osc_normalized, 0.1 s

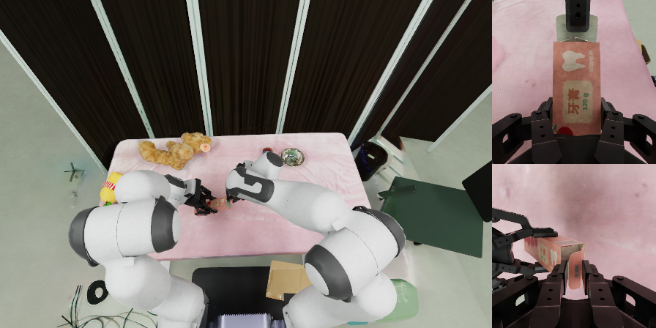R 392 66 195, -3 45 -89, 8 -89 -46, 17. L 387 148 134, 4 -74 -67, -100 -6 0, 44. Camera -116 16 1197, 57 0 -82, 3 -100 2

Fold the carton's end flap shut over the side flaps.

[-0.002, 0.005, 0.001, 0.062, 0.005, 0.005, 0.49, 0.000, 0.000, 0.000, 0.000, 0.000, 0.000, 0.92]
